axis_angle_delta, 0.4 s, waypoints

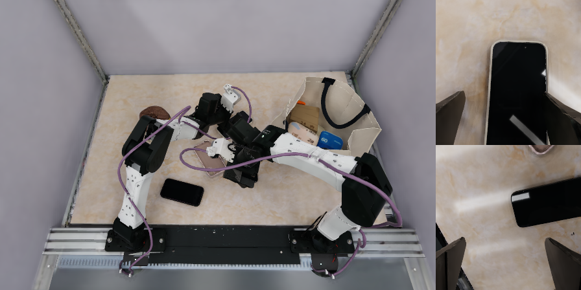R 201 -59 120, 8 35 -93, 97 -24 -1, 86. L 478 -20 42, 57 -66 -48, -76 -65 0, 86. Camera -163 -5 955, 49 4 -87, 1 -100 -4

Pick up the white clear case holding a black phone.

right position: 0.1 0.1 0.0; rotation: 0.75 -0.66 -0.02 0.3
left position: -0.6 -0.5 -1.1; rotation: 0.25 0.54 -0.81 2.2; gripper: 8.6
